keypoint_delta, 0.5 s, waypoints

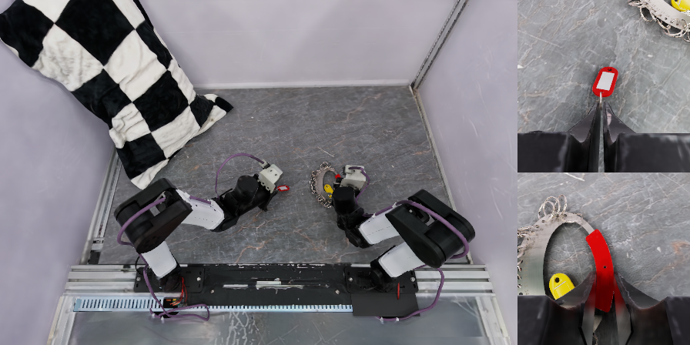R 241 937 455, 14 38 92, 99 2 -16, 18. L 22 916 436, 67 43 61, 68 -1 -73, 1. Camera 956, -3 88 48, 100 3 0

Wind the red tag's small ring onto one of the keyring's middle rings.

R503507497511511492476509499 L492497499509454513515454507
